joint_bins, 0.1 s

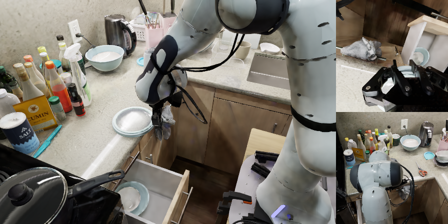R joints 0 24 -15 -131 14 154 -43, 508 -152 0, -1 -1 -100, -31 95 -1, 41. Camera 167 482 674, 32 -69 -65, -91 -42 0

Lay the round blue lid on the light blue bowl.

129 124 126 128 125 124 130 4
